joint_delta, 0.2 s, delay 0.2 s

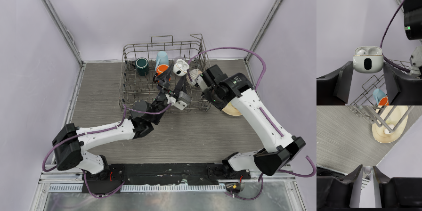R joints 31 78 89 -82 21 -20, 241 -248 260, 45 -14 -88, 63 -65 43, 20. L joints -63 83 59 56 -19 55, 268 -50 434, 65 -58 49, -23 -77 -60, 54. Camera -172 10 941, 51 2 -86, -1 -100 -3

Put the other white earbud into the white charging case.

R455454588513649850495 L449749672618507408489
